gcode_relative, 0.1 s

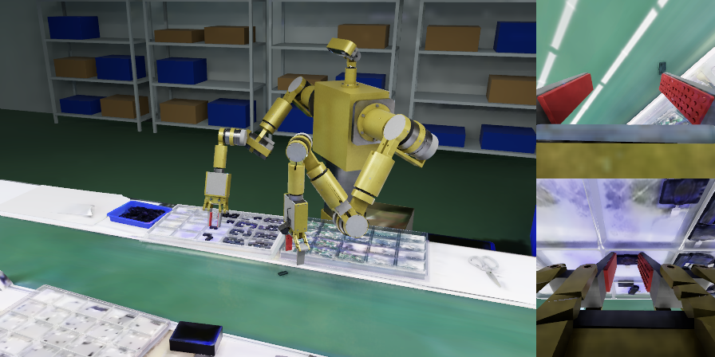R 542 -54 38, 20 27 -94, -81 58 0, 30. L 408 429 113, 0 -1 -100, -1 -100 1, 83. Camera 958 1672 870, -33 -88 -34, -94 35 0

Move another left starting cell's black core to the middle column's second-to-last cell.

T1 G91 G1 X-0.3 Y-0.6 Z-0.7 A0.0 B0.0 C0.0 S39.0
